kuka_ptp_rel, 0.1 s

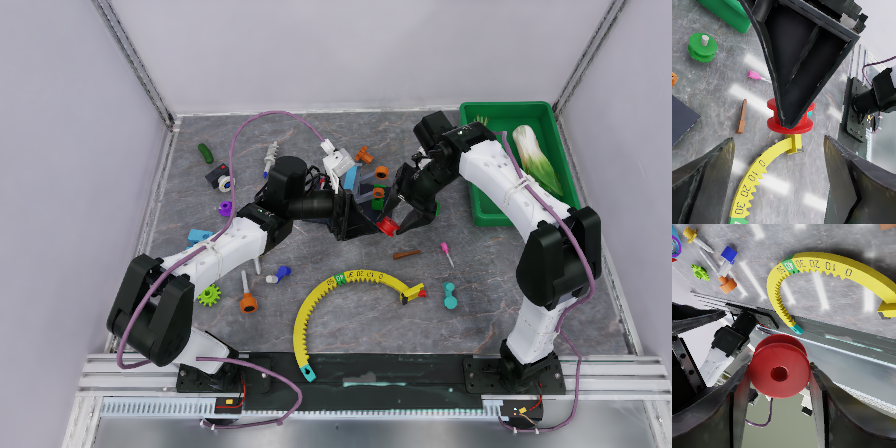R joints 25 105 94 -69 -33 47, 273 -54 184, -10 55 -83, -35 -80 -49, 43. L joints -30 85 53 10 46 -15, 275 -4 197, 19 -95 -26, -81 -30 51, 70. Camera -149 24 948, 48 4 -88, 1 -100 -4

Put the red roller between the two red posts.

R: PTP_REL {A1 -0.03, A2 -0.03, A3 0.06, A4 -0.01, A5 -0.05, A6 0.04}
R: GRIP(29.1)
L: PTP_REL {A1 -0.45, A2 0.16, A3 0.26, A4 -0.23, A5 -0.16, A6 -0.15}
L: GRIP(70.2)
